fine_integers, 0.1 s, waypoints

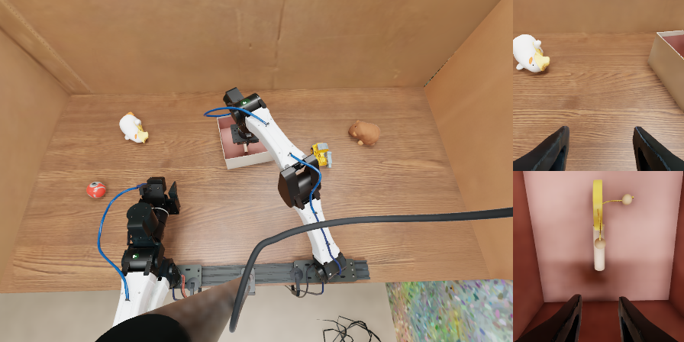R 451 -5 101, 15 3 -99, 15 -99 -1, 28. L 266 249 157, 92 -1 -39, -1 -100 0, 48. Camera 5 -16 893, 38 -3 -92, -4 -100 1
45067,-457,10064,-31015,-2326,-2308,2765,26623,24865,15723,26154,-125,17391,4768

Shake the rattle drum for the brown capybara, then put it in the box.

45608,-460,14082,-30747,-2059,-3637,2812,26585,24801,15750,26082,-93,17406,4788
